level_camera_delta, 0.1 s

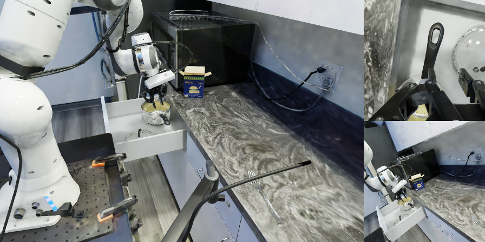R -120 555 1013, 16 99 6, -84 17 -51, 39. Camera 582, 0 54 84, 100 0 0

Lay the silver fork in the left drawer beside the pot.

R513491450501502506504
